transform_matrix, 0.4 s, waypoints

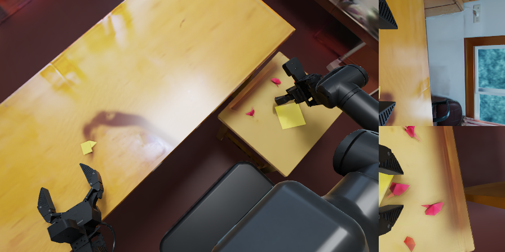R 215 -518 -217, 25 -3 -97, -14 -99 -1, 52. L 475 230 112, 95 -16 -28, -17 -98 -1, 108. Camera 198 21 904, 16 -16 -97, -69 -72 0
right matrix: 0.958 -0.136 0.253 0.215 -0.133 -0.991 -0.027 -0.518 0.255 -0.008 -0.967 -0.217; gripper: 0.052
left matrix: 0.271 -0.173 0.947 0.475 -0.056 -0.985 -0.163 0.230 0.961 -0.009 -0.276 0.112; gripper: 0.108

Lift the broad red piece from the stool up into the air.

right matrix: 0.957 -0.141 0.254 0.216 -0.136 -0.990 -0.037 -0.518 0.257 0.001 -0.966 -0.224; gripper: 0.051
